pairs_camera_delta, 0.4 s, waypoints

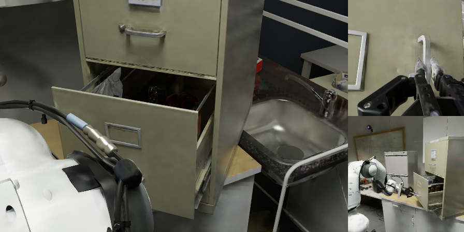R -128 158 924, 75 -13 65, -7 96 27, 12. Camera 827, 0 -86 -51

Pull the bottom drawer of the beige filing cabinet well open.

position x=-21 y=+34 z=-58 rotation rx=+0.5 ry=-0.8 rz=+0.5 grip=-12
